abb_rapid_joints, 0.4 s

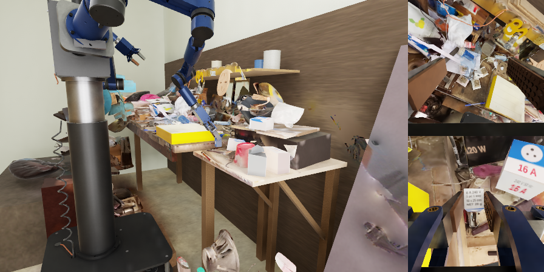R joints -10 82 -73 46 73 102, 515 -121 39, 58 -12 -81, -19 -98 0, 26. L joints -93 -65 -143 101 -130 144, 311 528 445, 77 1 -64, 32 -87 38, 75. Camera -75 -1147 261, 44 88 -18, 89 -45 0
T_ROB_R: MoveAbsJ [-10.4,81.8,-72.7,45.8,72.5,102.5], vmax, fine, tool0;
T_ROB_R: g_MoveTo 26.2;
T_ROB_L: MoveAbsJ [-93.3,-64.7,-143.2,101.0,-129.8,143.6], vmax, fine, tool0;
T_ROB_L: g_MoveTo 75.0;

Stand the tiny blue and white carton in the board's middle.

T_ROB_R: MoveAbsJ [-8.6,80.7,-74.1,47.5,73.3,102.1], vmax, fine, tool0;
T_ROB_R: g_MoveTo 23.8;
